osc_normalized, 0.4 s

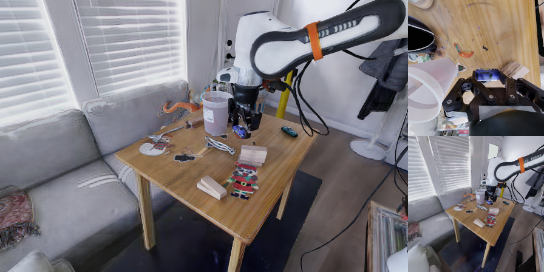R 577 6 67, 1 -1 -100, -88 48 -1, 67. Camera 339 587 433, 47 -71 -53, -83 -56 1

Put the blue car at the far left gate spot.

[0.156, 0.231, 0.024, 0.001, 0.003, -0.192, 0.39]
